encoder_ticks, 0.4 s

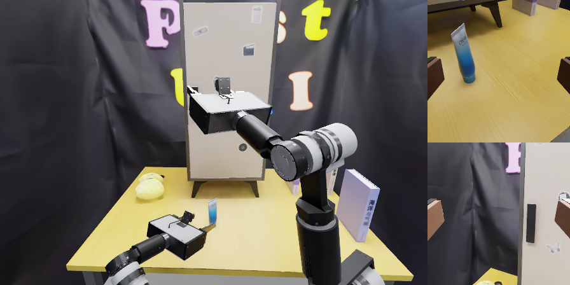R joints 166 -117 -105 -93 -6 66 10, 634 20 611, 87 43 26, 44 -90 0, 74. L joints -112 -98 149 -112 19 66 -30, 668 41 186, 79 -53 -31, -56 -83 0, 74. Torso joints 497. Base. Camera 118 1 654, 94 0 -33, 0 -100 0
3931,720,848,984,1981,2799,2159,74,775,934,3742,775,2267,2800,1704,74,497,0,0,2048

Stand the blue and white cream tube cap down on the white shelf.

3931,720,848,985,1981,2799,2159,74,775,934,3742,776,2267,2800,1704,74,497,18,9,2043
